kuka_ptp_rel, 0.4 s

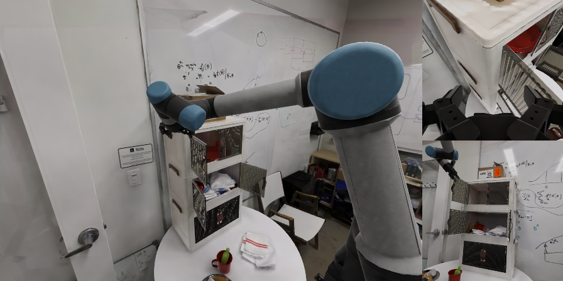R joints -152 -68 80 -124 -130 58, 637 314 802, 56 -43 -71, -61 -79 0, 85. Camera -73 581 1016, 82 -49 -30, -52 -85 -1

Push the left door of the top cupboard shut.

PTP_REL {A1 -0.37, A2 -0.03, A3 1.73, A4 -1.97, A5 0.14, A6 -0.43}
GRIP(85.0)
